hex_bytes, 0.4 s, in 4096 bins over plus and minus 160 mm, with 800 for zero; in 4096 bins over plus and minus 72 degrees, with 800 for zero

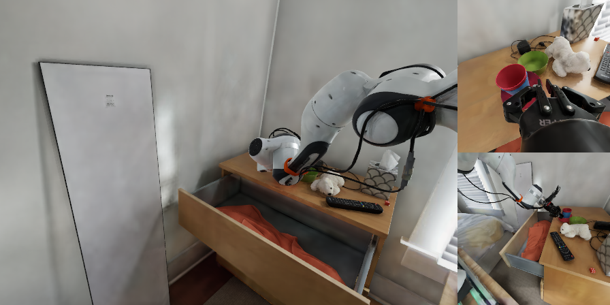R 343 448 935, 67 54 52, 50 19 -84, 20. Camera 507, 3 36 93, 100 -7 0

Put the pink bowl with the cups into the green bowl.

7FE8017FB8078007FFFEE
